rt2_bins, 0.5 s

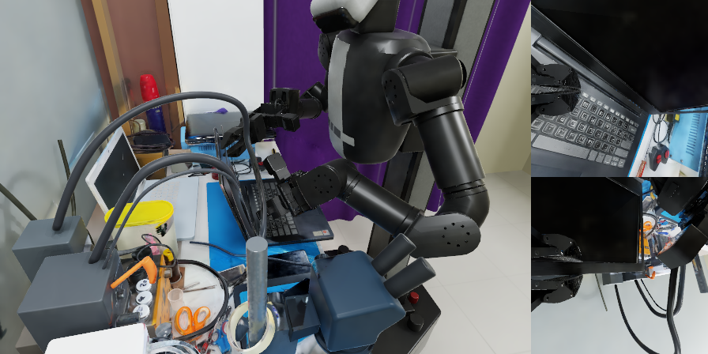R 416 2 237, 69 70 -16, 21 2 98, 20. L 322 52 29, 36 -60 -71, -86 -50 -1, 0. Camera 439 832 665, -14 -83 -53, -99 17 0

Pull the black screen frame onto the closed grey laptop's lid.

0 128 128 131 129 127 128 255 128 128 128 128 128 128 255
